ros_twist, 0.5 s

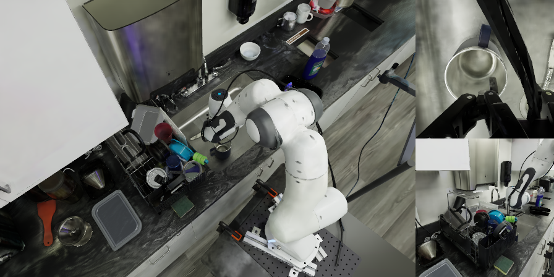R 513 -171 -2, 0 0 -100, 99 -16 0, 34. Camera 98 344 1251, 31 -33 -89, -74 -67 -1

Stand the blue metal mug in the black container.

twist: {linear: {x: 0.001, y: 0.000, z: -0.001}, angular: {x: 0.00, y: 0.00, z: 0.00}}
gripper: {position: 0.034}
